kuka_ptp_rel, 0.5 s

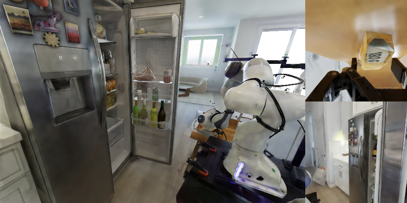R joints -81 59 17 -111 -126 120 157, 156 -588 628, -37 -72 -58, 89 -45 -1, 59. Camera 80 633 1254, 55 -78 -30, -81 -58 2

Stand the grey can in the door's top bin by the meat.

PTP_REL {A1 0.04, A2 -2.60, A3 0.90, A4 -2.87, A5 1.14, A6 -0.68, A7 0.02}
